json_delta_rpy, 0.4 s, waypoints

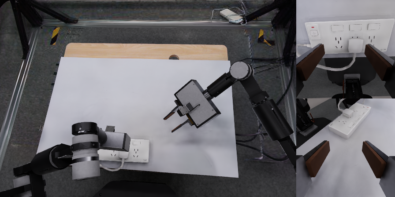R 405 -145 104, -45 67 -59, 83 56 0, 47. L 312 55 107, 1 0 -100, -4 -100 0, 59. Camera 219 -126 857, 35 9 -93, 6 -100 -7

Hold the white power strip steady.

{"left": {"position": {"x": 16.4, "y": 17.9, "z": 22.7}, "rotation": {"roll": -0.2, "pitch": -0.2, "yaw": 0.0}}}
